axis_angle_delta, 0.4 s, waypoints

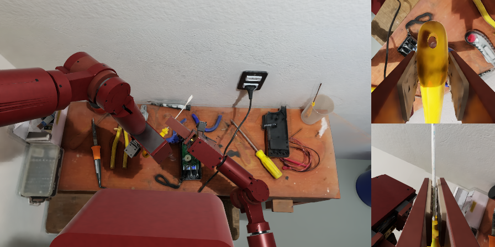R 425 25 248, 53 81 25, 43 0 -90, 2. L 366 74 224, -3 -10 -99, 67 74 -9, 21. Camera 184 -22 912, 34 2 -94, 5 -100 0

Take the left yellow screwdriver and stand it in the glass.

right position: 0.0 -0.2 -0.2; rotation: -0.85 -0.52 -0.07 0.5; gripper: 0.0
left position: 0.0 0.0 0.0; rotation: 0.53 -0.70 -0.47 0.1; gripper: 4.0
